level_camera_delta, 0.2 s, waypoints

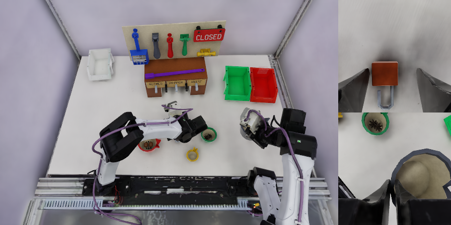R 278 760 325, -50 69 53, 55 -22 81, 8. L 5 927 429, -23 71 66, 93 -4 37, 68. Camera 957, -2 87 49, 100 3 0

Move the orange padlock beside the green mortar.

R501500500499500500492 L490509498499499504499
